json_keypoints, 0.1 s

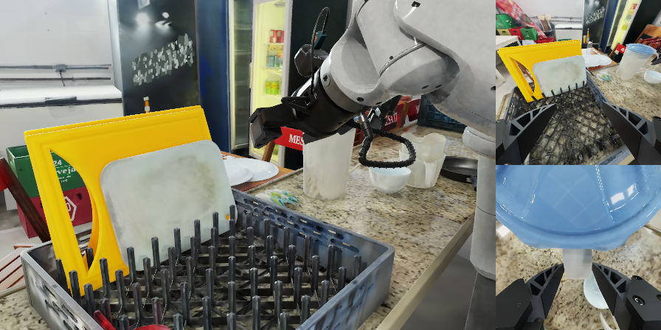R 395 -193 184, 30 17 -94, 48 -88 0, 46. L 254 411 316, 75 -31 -58, -38 -93 0, 90. Camera -83 866 460, 64 -71 -31, -74 -67 1
{"right": {"points": [358.0, -213.2, 296.9, 378.7, -163.9, 184.5, 410.4, -222.3, 184.3]}, "left": {"points": [163.5, 447.5, 386.1, 233.3, 359.8, 316.5, 274.5, 461.5, 316.1]}}

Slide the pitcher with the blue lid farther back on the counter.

{"right": {"points": [359.5, -212.4, 294.3, 390.1, -182.8, 181.6, 400.8, -202.4, 181.5]}}
